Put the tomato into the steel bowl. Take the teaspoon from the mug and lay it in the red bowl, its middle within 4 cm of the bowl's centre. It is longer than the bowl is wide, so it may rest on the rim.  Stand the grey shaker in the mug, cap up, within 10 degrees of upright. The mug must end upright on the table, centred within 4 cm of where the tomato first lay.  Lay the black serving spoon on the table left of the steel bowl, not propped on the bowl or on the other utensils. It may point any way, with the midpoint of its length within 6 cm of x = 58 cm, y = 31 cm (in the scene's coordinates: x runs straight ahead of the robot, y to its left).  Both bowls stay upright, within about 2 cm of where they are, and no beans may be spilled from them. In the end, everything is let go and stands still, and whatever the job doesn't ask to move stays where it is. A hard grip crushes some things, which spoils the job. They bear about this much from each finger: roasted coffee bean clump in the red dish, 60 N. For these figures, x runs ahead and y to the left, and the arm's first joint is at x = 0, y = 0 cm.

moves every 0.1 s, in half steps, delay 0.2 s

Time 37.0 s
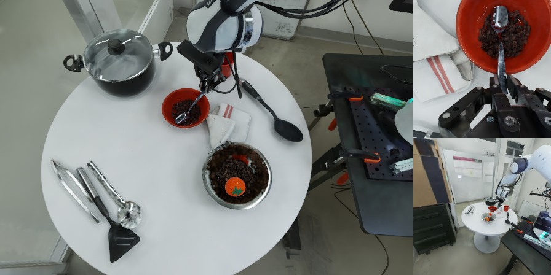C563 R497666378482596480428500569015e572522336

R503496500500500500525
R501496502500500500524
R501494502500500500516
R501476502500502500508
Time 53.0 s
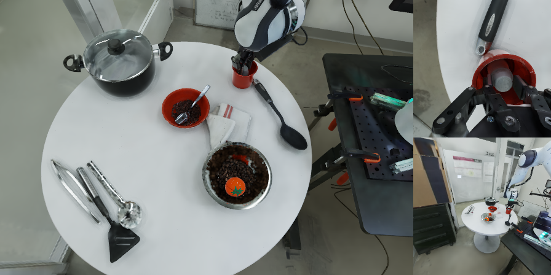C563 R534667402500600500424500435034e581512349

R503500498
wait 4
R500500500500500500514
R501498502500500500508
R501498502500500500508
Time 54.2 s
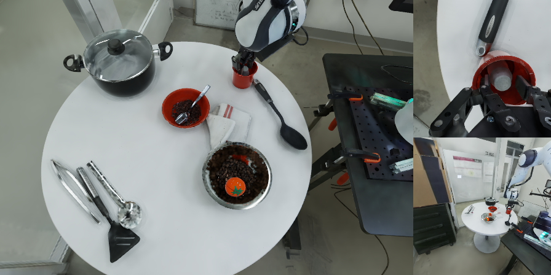C563 R534666402500600500424500435042e582511348

R502414496
R503412490498496497500
R504418485498496497500
R498448471499482496500
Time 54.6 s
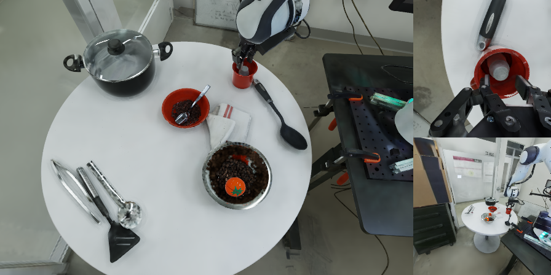C563 R533657403498600501425499434042e585506346

R495474461499468496500
R489494453498456494483
R485506451499452496483
R485508461499458496478
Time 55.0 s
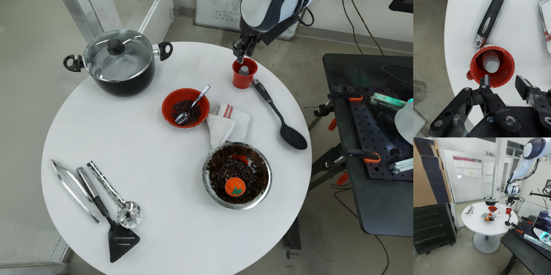C563 R531650398498600501434499425038e588501343

R488506471500468497487
R493502488500480497495
R496500498502488499500
R498500501502492499500
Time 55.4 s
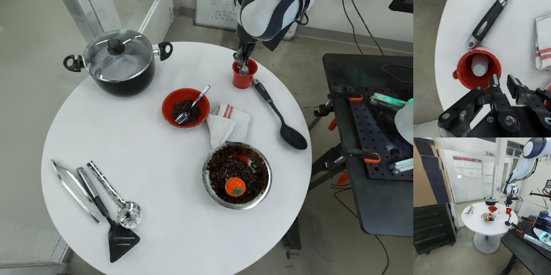C563 R529651392500600500447499415016e588501342

hold
hold
hold
hold
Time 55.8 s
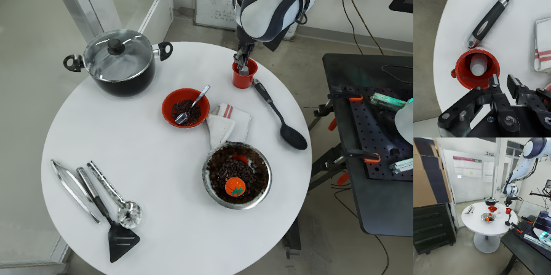C563 R529651392500600500450500413016e588501342

hold
hold
hold
hold
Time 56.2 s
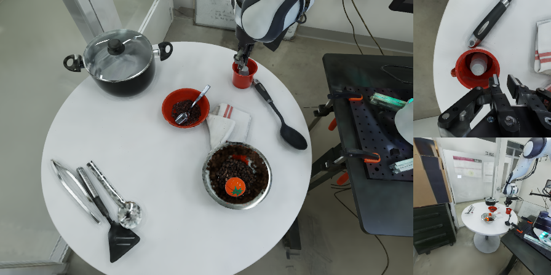C563 R529651392501600500452500413016e588501342

hold
hold
hold
hold
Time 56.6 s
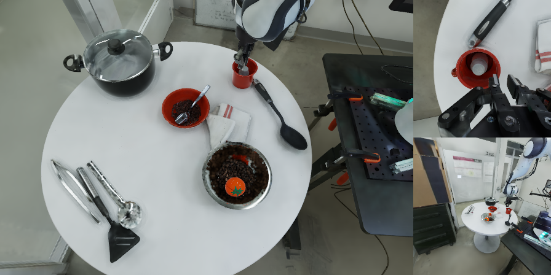C563 R529651392500600500451500413016e589501342

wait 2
R497516502
R495530504
R495544504
R495558506
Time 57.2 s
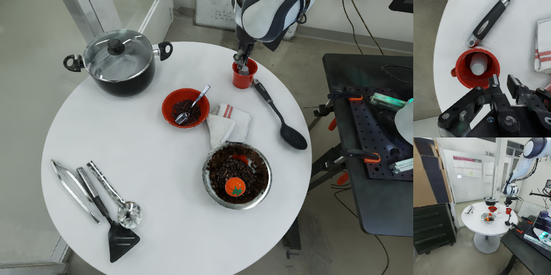C563 R529651392500600500450500413016e588501343

R495566506
R492570509
R492566509
R490562507
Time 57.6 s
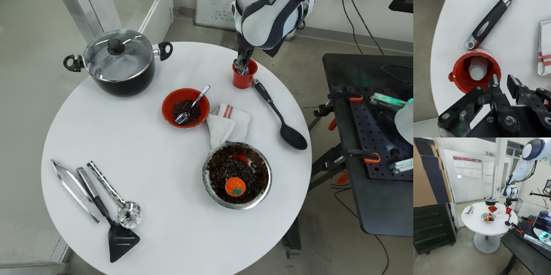C563 R530658392501600501451501413016e585505345

R490558507
R489554506
R490542507
R490530507
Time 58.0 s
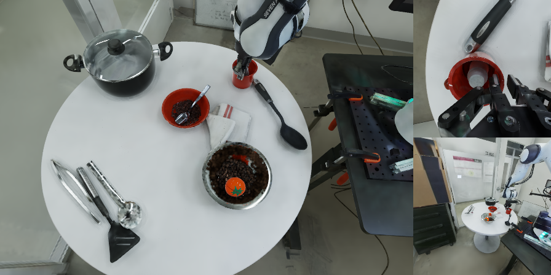C563 R530664392501600501450501413016e583508346

R489522508
R490516507
R490516507
R492516506
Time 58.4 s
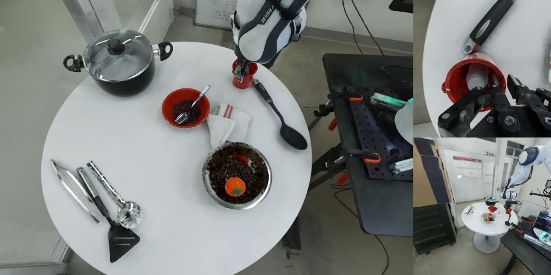C563 R530666392501600501450501413016e582510347

R494516505
R495512504
R497508502
hold
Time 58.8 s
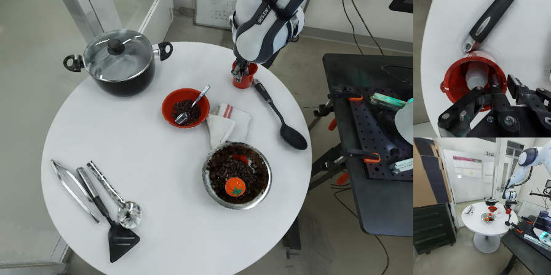C563 R529667393500600500450500413016e581512347

hold
R502496499
R502496499
R503496498
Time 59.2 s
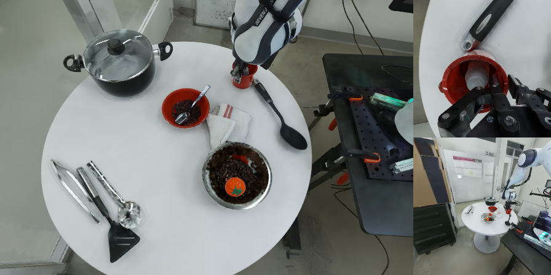C563 R529668393500600500451500413016e580512347

R503496498
R503496498
R503496498
R503496498
R503496498
R503496498
R503496498
R503496498
R503496498
R503496498
R503496498
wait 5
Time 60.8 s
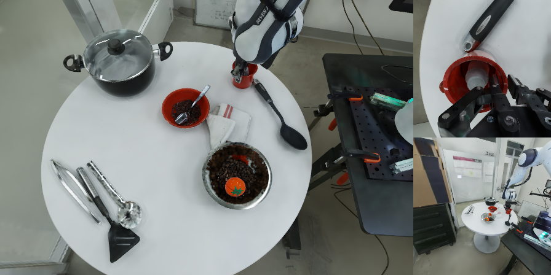C563 R529667393500600500450500413016e581512347

R498502501500502500483
R498502501500502500483
R498502501500502500486
R498502501500502500495
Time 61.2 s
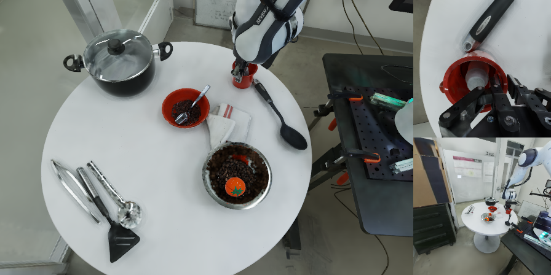C563 R529667393500600500450500413005e581512347

R502504499499502498495
R502506499499500498495
R502506499
R502506499
